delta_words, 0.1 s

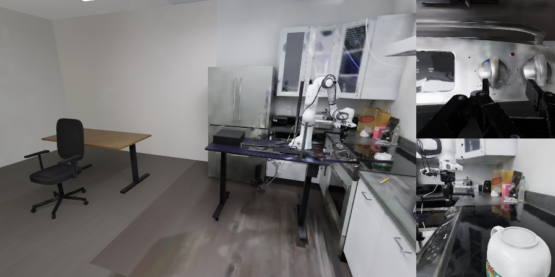R 1403 619 2091, -4 100 7, 35 -5 93, 50. Camera 687, 0 27 96, 100 0 0

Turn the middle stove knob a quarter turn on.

R left 12 near 4 tipnear 1 cw 1 tipleft 1 close 1
